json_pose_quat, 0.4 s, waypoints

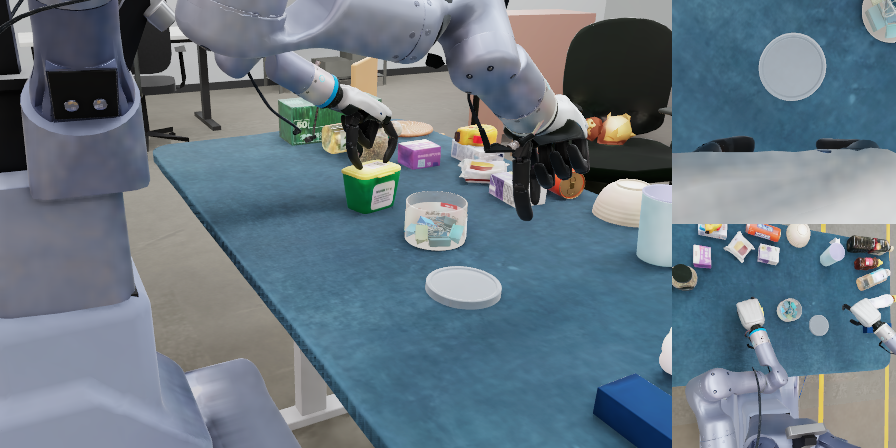R 475 -284 140, -13 16 -98, 74 68 1, 52, tips -21 90 124, -37 134 142, -32 79 89, -45 82 71, -59 81 57. L 454 118 86, 10 -28 -95, 96 27 2, 52, tips -2 89 127, 14 134 146, 18 81 91, 33 83 75, 50 82 65. Camera -15 -868 413, 35 86 -38, 93 -38 0
{"right": {"position": [0.475, -0.284, 0.140], "rotation": [0.094, -0.399, -0.911, -0.047], "gripper": 0.052, "thumb": [-0.021, 0.090, 0.124], "index": [-0.037, 0.134, 0.142], "middle": [-0.032, 0.079, 0.089], "ring": [-0.045, 0.082, 0.071], "little": [-0.059, 0.081, 0.057]}, "left": {"position": [0.454, 0.118, 0.086], "rotation": [0.126, 0.598, 0.787, -0.084], "gripper": 0.052, "thumb": [-0.002, 0.089, 0.127], "index": [0.014, 0.134, 0.146], "middle": [0.018, 0.081, 0.091], "ring": [0.033, 0.083, 0.075], "little": [0.050, 0.082, 0.065]}}

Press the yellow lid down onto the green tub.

{"right": {"gripper": 0.057, "thumb": [-0.021, 0.091, 0.123], "index": [-0.037, 0.133, 0.142]}, "left": {"position": [0.450, 0.119, 0.080], "rotation": [0.122, 0.596, 0.789, -0.086], "gripper": 0.050}}
